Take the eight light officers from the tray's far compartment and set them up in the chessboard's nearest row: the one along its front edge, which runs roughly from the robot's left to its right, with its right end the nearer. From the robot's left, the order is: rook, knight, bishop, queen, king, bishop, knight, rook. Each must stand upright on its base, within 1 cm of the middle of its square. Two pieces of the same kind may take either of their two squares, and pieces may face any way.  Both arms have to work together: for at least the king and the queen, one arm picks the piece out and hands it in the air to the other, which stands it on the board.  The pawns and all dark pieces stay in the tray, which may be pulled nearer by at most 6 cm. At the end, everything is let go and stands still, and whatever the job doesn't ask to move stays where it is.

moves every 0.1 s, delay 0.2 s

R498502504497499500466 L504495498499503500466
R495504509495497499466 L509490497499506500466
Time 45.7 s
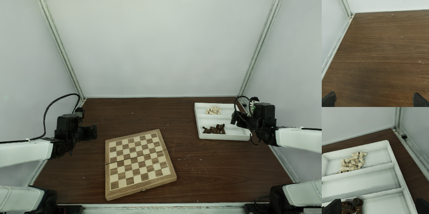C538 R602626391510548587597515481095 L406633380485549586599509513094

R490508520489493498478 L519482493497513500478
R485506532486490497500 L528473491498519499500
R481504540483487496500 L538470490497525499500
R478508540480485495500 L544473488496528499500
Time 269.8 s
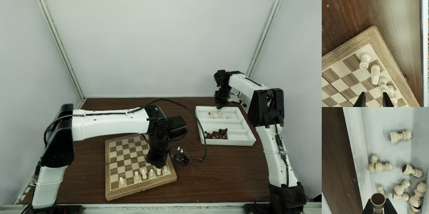C538 R588643429508595529487530405016 L498637332505600497477499403023

R471470479498489511490 L512469532506491483500
R461468472497485515490 L516465540508489477500
R455464468498483517490 L519463542509489474500
R460467471500485515490 L519469533508491476500
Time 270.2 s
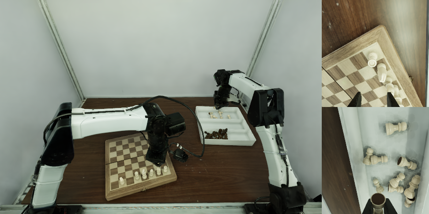C538 R584642427500597526489526404016 L498635336509600499481501402032

R460471471500485516490 L522473532507491476500
R459476470499484517490 L524475533507491475500
R463479475500486515490 L522476531506492477500
R460477475501485516490 L523471535507491475500
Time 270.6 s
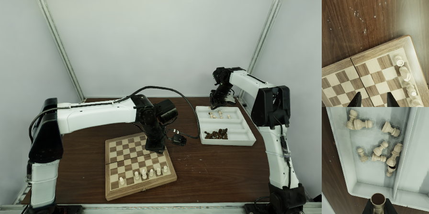C538 R573636419484596521498521402016 L500630345525596508491511401032

R457474475502484517490 L525467537508491473500
R462474477502485516490 L523468532508492475500
R460473476502485518490 L523466535509491474500
R458473474502484519490 L524464537509491472500
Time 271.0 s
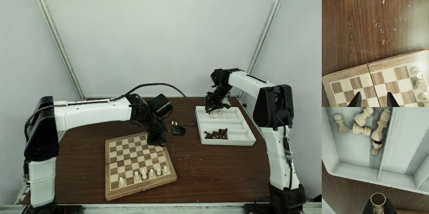C538 R563635412469594514508518402016 L503628354538591515501516401032

R462476474501486517490 L523465534509491474500
R459474473501484518490 L523463537509491473500
R457472472502484519490 L525460538510491472500
R462474474502485518490 L523460535510492473500
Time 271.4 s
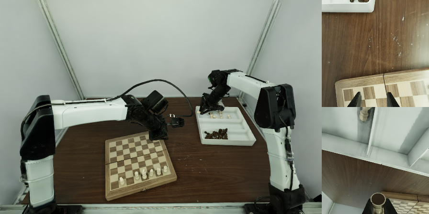C538 R554633406455589507517517403016 L506627362550583523512520403032

R460476470501485519490 L522462537510491472500
R461478472501485519490 L521464537511491472500
R463480473501486518490 L520466535510492473500
R467483476502487517490 L521471534510493475500
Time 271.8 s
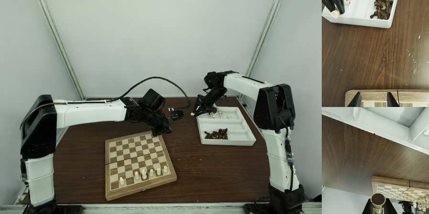C538 R543631400443582499527517405016 L509625370560573532523523405032

R472485480502489515490 L521474531509494477500
R477486483502491513490 L521481527508495480500
R480484486503493512490 L518490523506496484500
R484485488503494510490 L514493519505497487500
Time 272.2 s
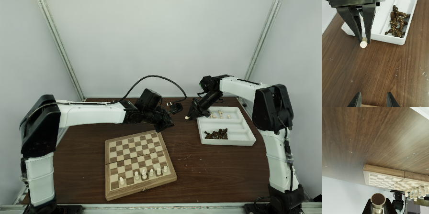C538 R535632394435575490535518408016 L513621378569560541533524409032

R488486489503495508490 L512492517504498489500
R491484492503496507490 L512490516504498490500
R492484492503497507490 L512490516504498491500
R493485492502497506490 L513492515503499492500
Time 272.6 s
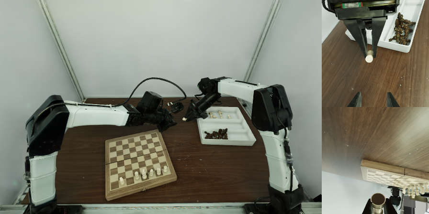C538 R532633392431572488537520409016 L515623380571555544537524410032

R493485492502497506490 L512489515504499492500
R493483492503497506490 L512484515504499492500
R493484493503497505490 L512478514505499491500
R494484493503497505490 L512475514505499490500
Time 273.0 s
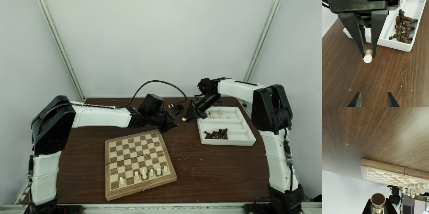C538 R532633392431571487537520410016 L516627381571556543537523410032

R494484493502497505490 L511476514505499491500
R495485493502498504490 L510476513505499491500
R497487495502499503490 L510477513505499491500
R499493497 L510477513505499491500
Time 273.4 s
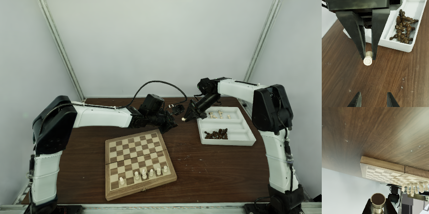C538 R531631391429569487538522410016 L517627382571556544537523410032

L509479512504499492500
R500503501 L506484508503500494500
R501505501 L504491504502500496500
R501505501 L502498500
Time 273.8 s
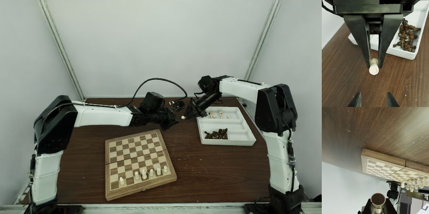C538 R530628390427568488539525411016 L519623385573550546539524411032

R501505501
R501505501 L499504498
R501505501 L499505498
R501505501 L499505498
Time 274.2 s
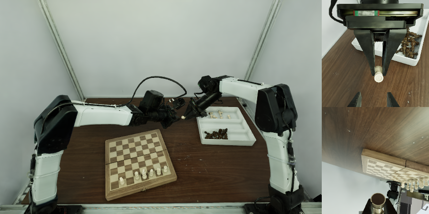C538 R530628390427568488539525411016 L520620386575547547540524412032

R501504501 L499505498
R501504501 L499505498
R501504501 L499505498
R501504501 L499505498
R501504501 L499505498
R501504501 L499505498
R500504500 L499504498
R500502500 L499504498
L499503498
L499502499
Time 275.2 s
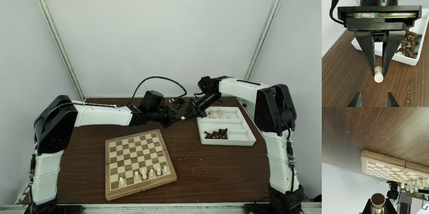C538 R530629390428568487539525411016 L519621385575547547540524412032

hold
hold
hold
L501500499
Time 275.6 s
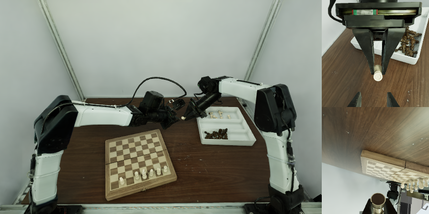C538 R530629390428568487539525411016 L519622385575548547540524412032

L502499499499501500500
L504499499
L506499499499501499500
L508498500
L510496502
L513494503500501497500
L516492505501501496500
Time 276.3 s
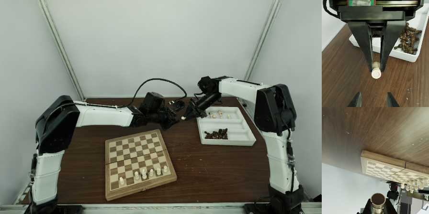C538 R530629390428568487539524411016 L519624385574550546540523411032

L514489504501501496500
L514489504501502496500
L514487504502502496500
L515486504502501496500
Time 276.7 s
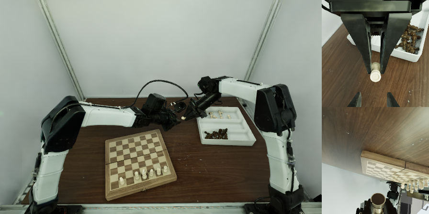C538 R530629390428568487538524411016 L521627386573550545540523411032

L514488504502501497500
L514489504502501497500
L513489503501501497500
L512490503501501497500
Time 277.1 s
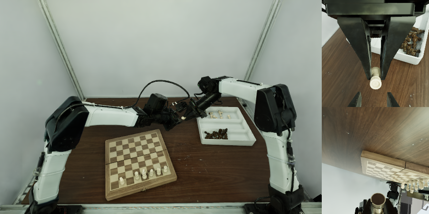C538 R530629390428568487538524411016 L523627388574550545539522411032

L510489501501501497500
L509487500501501497500
L508486500501501497500
L508486500501501497500
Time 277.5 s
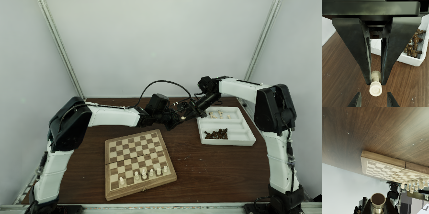C538 R530629390428568488538525411016 L524628388574550545539522411032

L508486500502501497500
L507488499501501497500
L505493499
L502496500
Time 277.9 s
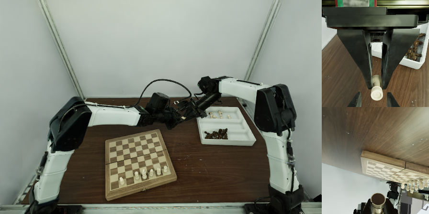C538 R530629390428568488538524411016 L525626389575549545539523411032

L500498501
hold
L499502501
hold
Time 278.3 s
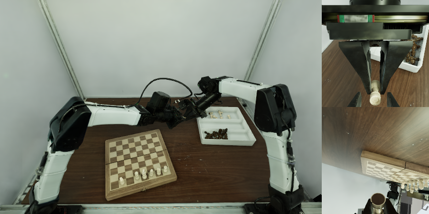C538 R530629390428568487538524411016 L526625388576547545539522411032

hold
L499501501
hold
hold
L499501501500500500475
L499501500500500500475
L500501500500500500485
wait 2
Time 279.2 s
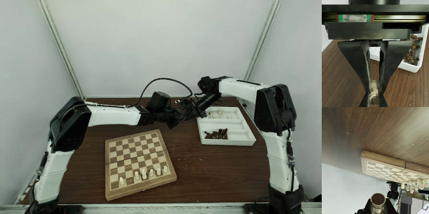C538 R530629390428568488538524411016 L527625388576547545539522410012

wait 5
R501499500500500500514
R501499500500500500511
R505495501500500500509 L497498499
R510491502 L495495497
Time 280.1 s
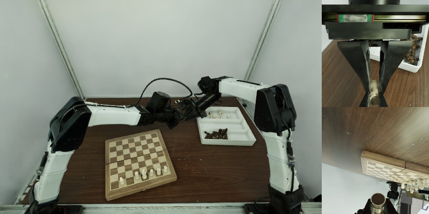C538 R530629390428568488538524411021 L527625388576547545539522410012

R516488504504497500500 L488486490500499501490
R520485505508494501500 L480477483499498502490
R522486509513490501474 L471470475497497504490
R521489510516488501474 L465458470496495504490
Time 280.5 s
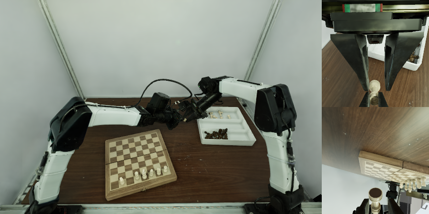C538 R531629390429569486540524411026 L525627387575549544538521410011

R516491508516487501488 L466458470496495504490
R513495507517486500500 L464473466494495506490
R513497507517486500500 L461492465491494509490
R514498509518486500500 L457506462489493511490
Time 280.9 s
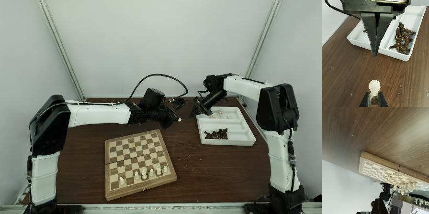C538 R537627392429569487547533418000 L518618380573553544540519411011

R512497509514490500500 L465505470491494509490
R513498509514490499500 L465501470492494508490
R513498509514489499500 L464498470493494508490
R514499509516487499500 L459501465492494509490
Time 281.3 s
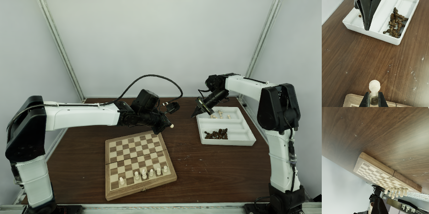C538 R539628393430570488555543429000 L509619371566563541542514411011

R512498509513490499500 L465498470493495508490
R513499509514489499500 L465499470493494508490
R513500509514488499500 L463502469492494509490
R514501510515487499500 L457507463491493511490
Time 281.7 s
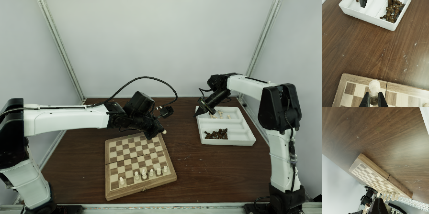C538 R542628394431572490562550439000 L500619363560569539545511411011

R512500509513489499500 L462504469492494509490
R512501510513489499500 L462502469493494509490
R513502510513488499500 L460504469492494509490
R514503511515487498500 L455508464491494511490
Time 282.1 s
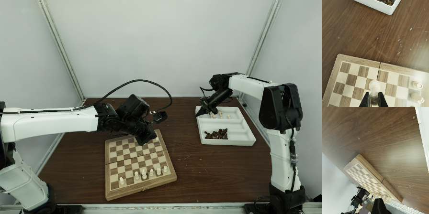C538 R545628396432573491567556452000 L492620355554576536548508413011

R513503510512489498500 L461506469492495509490
R513505509512489498500 L460506469492494510490
R513505509512488498500 L459507468492494511490
R514506510513487498500 L454510463491493512490
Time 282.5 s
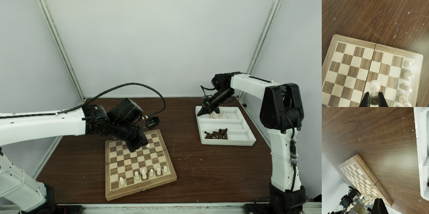C538 R548628397434575493572560465000 L484621346547582532551504414011

R513506510511489498500 L460508469493494511490
R513507510511488498500 L458508469492494511490
R513508510512487498500 L457509469492494511490
R514509510513486498500 L452512464490493513490
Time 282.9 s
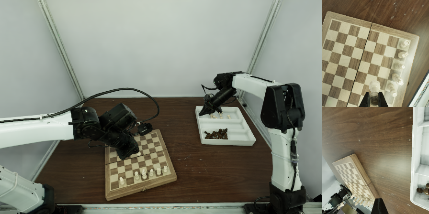C538 R551629398435576494575563479000 L476622338540587528555501416011

R512508509510489498500 L458509470492495511490
R513508510511488498500 L458512470493494511490
R514509510512486497500 L457517470492494512490
R515509511513485497500 L456520468492495512490
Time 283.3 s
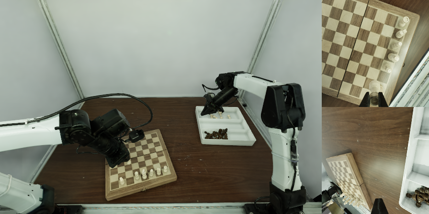C538 R553629400436577495577563493000 L467623330534591523558499419011

R518509512515482497500 L461525473493495511490
R520509512517480496500 L467531478495496509490
R522510513519478496500 L475533485496497507490
R523511513519476495500 L483529492498498505490
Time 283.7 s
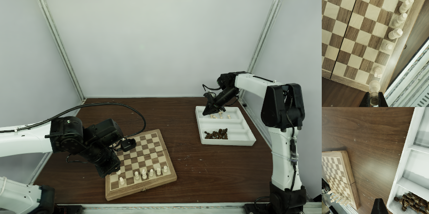C538 R556631402438579496578562511000 L459629322526595517562498421011

R522511513520475495500 L492517497
R522511514520474495500 L496508499
R522511511519474495500 L496504499
R522510512519474495500 L495503499
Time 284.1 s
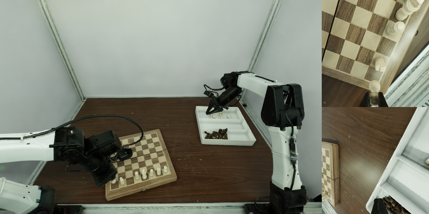C538 R562632405442581498575555537000 L454637319521597515563498422011

R523511512518474495500 L493503498
R523511512518473495500 L492504497
R523511512517473495500 L491504497
R523512511517473495500 L492503497
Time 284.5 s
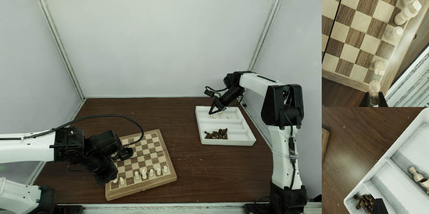C538 R567634408445583500566543562000 L455637320522596516563498423011

R523511510516473495500 L494500498
R523511509516473494500 L496499499
R523511509516472494500 L496500500
R523512509515472494500 L496501500
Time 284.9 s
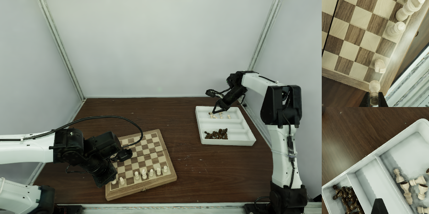C538 R573636411448586501550529582000 L454637319522596515563498423011

R523512509515472495500 L497501500
R522512508514473495500
R517511504509479496500 L499501500500500501504
R513510505507483497500 L500500500500500500490
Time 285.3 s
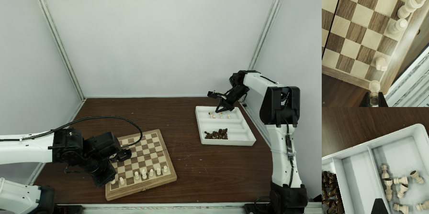C538 R578637414452588503530513595000 L454638319521597516563499423011

R510511506505487497500
R509512506504489498500
R509512505502491498500
R508512505501494499500
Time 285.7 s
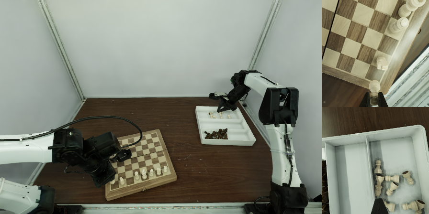C538 R581639416454589504515503599000 L453638319520597516563499423011

R507512506500495499500
R506513505499497499500
R505511504
R505510501
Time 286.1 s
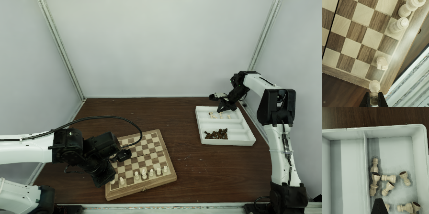C538 R582640418454589504509500600000 L453638319520597516563499423011

R505507499
R504506500
R504506499
R505506500
R504506499
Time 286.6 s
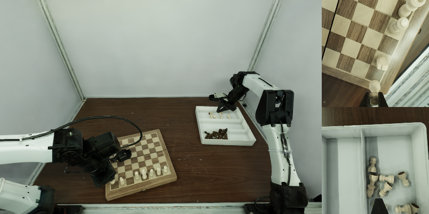C538 R582642419455589504508500600000 L453638319520597516563499423011

R504504499
R502502499
hold
hold
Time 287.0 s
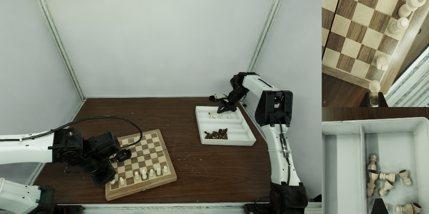C538 R583643419455589502508501600000 L453638319520597516563499423011

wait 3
R499501499 L501502501
R498502498500499500500 L501504501
R497505496500498500500 L502508502
R496508494 L502512502499500501490
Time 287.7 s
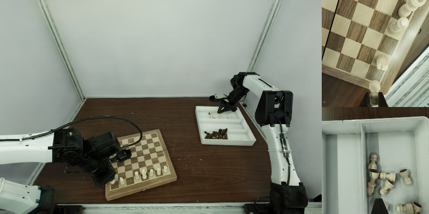C538 R583643419455589502507501600000 L453638319520597516563499423011

R495511494 L503514502
R494508498 L503516502
R494504502504499500500 L503514502
R492503503504499500500 L503511502
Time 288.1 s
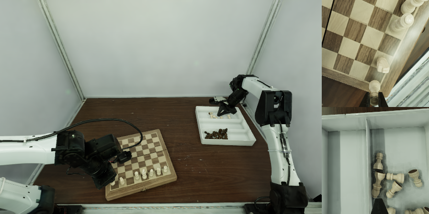C538 R583647416455589498507505600000 L453641319519597515563500423011

R491503503504499500500 L504507503
R489501504504499500500 L503506502
R489501504504499500500 L503504502500500499504
R490502503 L502504502500500500490
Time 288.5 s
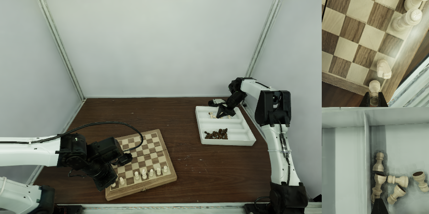C538 R582651417455589499506505600000 L453644319519597515563500423011

R492501502 L502503502
R494500501 L501502502
R495499500 L501502501
R495499498
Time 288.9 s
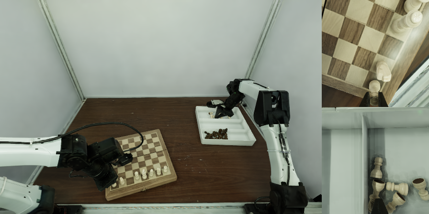C538 R581652417455589500505503600000 L454644319519597515563500423011

R494498495
R494497494
R494497492
R494497492
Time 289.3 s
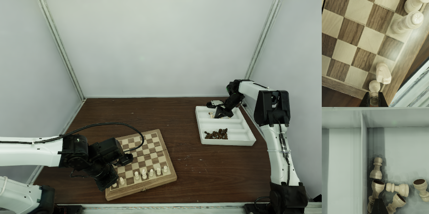C538 R581653417455589501505502600000 L454645319519597515563500423011

R494497493
R494497493
R494497493
R494497493
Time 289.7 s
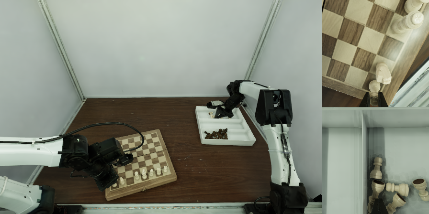C538 R581653417455589503505500600000 L454645319519597515563500423011

R494497493
R494497493
R495497495
R496498497
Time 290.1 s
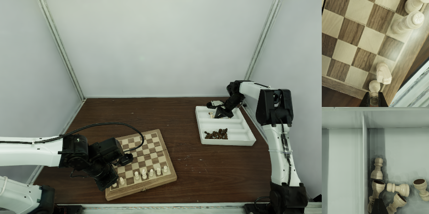C538 R580653417455589503505500600000 L454645319519597515564500423011

R498498498
R499498499
R499498499
R500498500
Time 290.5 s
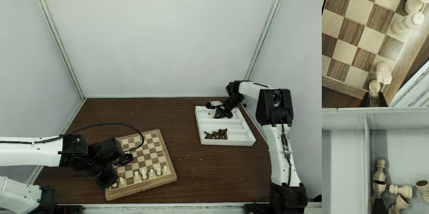C538 R579653416455589502506501600000 L454645319519597515564500423011

hold
R501498500
R501498500
hold
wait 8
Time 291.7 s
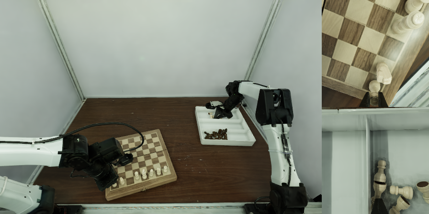C538 R579653416455589501505501600000 L454645319519597515564500423011

hold
R500498502
R500499502
R499500502 L500500500500500500514
R498501502 L499500500500500500511
R496503502 L499500500500500500510
